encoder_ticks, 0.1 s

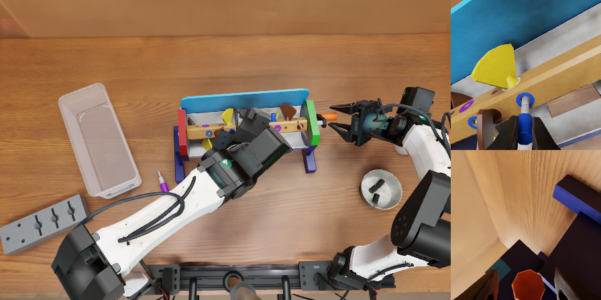R joints -22 101 63 -32 -54 59, 390 -257 146, 51 66 -55, -70 -5 -71, 45. L joints -52 90 74 -46 -34 -18, 307 10 214, 69 3 -73, -31 -89 -34, 11. Camera 29 40 917, 33 -1 -94, -2 -100 1
1803,3192,2768,1685,1438,2718,45,1456,3071,2889,1529,1656,1846,11

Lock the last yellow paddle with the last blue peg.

1803,3192,2768,1685,1438,2718,45,1463,3085,2891,1537,1653,1849,0
